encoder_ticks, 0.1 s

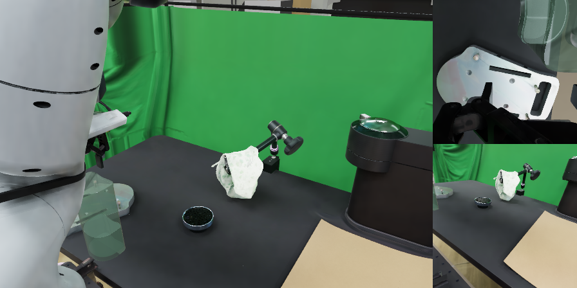R joints -49 21 99 -145 -30 139 -20, 275 357 186, 1 2 -100, -100 -5 -1, 83. Camera -87 -360 635, 71 55 -44, 62 -79 0
1491,2285,3173,396,1704,3629,1826,83

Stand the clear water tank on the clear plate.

1445,2288,3254,374,1712,3615,1887,83
